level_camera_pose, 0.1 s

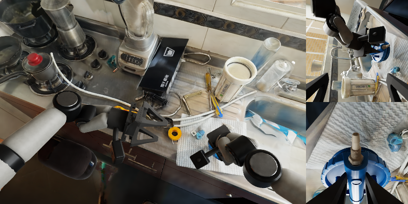R 223 613 157, 17 97 15, -46 -6 88, 24. L 12 466 165, 95 24 -19, -28 94 -19, 81. Camera 706, -1 88 48, 100 1 0
R556653289517597515454494588024 L503617291595524481472594481081

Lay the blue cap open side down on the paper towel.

R557656290522596516453496588000 L503616292595525481471594482081
